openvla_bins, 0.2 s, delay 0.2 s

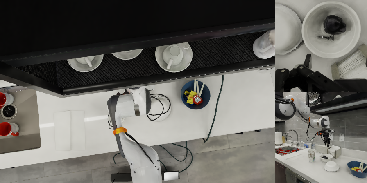R -3 -4 1200, 3 10 99, -85 -52 8, 89. Camera 1362, 0 -14 -99

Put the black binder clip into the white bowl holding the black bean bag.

done
